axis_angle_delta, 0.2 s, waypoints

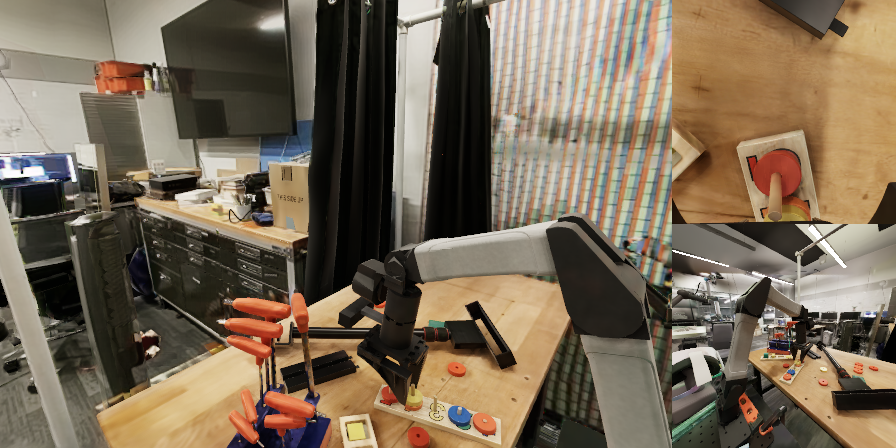R 342 8 43, 14 3 -99, 15 -99 -1, 46. Camera 75 452 492, 69 -68 -25, -71 -71 -2

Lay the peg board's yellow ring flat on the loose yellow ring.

position: 0.0 0.1 -0.7; rotation: -0.28 -0.35 -0.89 1.1; gripper: 3.8
